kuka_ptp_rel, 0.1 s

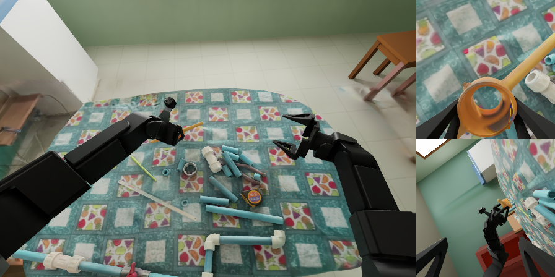R joints -6 17 -4 -76 -114 -24 67, 533 -194 164, 47 88 -8, -48 18 -86, 88. L joints 27 -31 -51 80 50 3 -48, 570 155 91, 36 -35 -87, -50 -86 14, 58. Torso joints 0. Base. Camera 219 21 654, 50 2 -86, 0 -100 -3

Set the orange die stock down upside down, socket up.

R: PTP_REL {A1 0.00, A2 -0.06, A3 0.00, A4 -0.03, A5 0.00, A6 -0.02, A7 0.00}
R: GRIP(88.3)
L: PTP_REL {A1 1.22, A2 1.12, A3 -1.40, A4 -2.64, A5 -1.24, A6 0.37, A7 -1.29}
L: GRIP(17.1)
